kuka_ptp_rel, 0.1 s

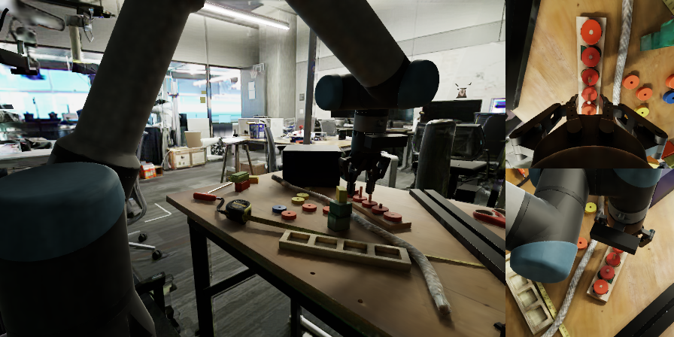R joints -193 -65 99 -126 -84 105, 634 18 48, 6 10 -99, -89 46 0, 45. Camera -1 -319 250, 61 76 -21, 78 -63 -2

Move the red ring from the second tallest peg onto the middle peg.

PTP_REL {A1 -0.02, A2 0.08, A3 0.08, A4 -0.16, A5 0.00, A6 -0.02}
GRIP(45.0)
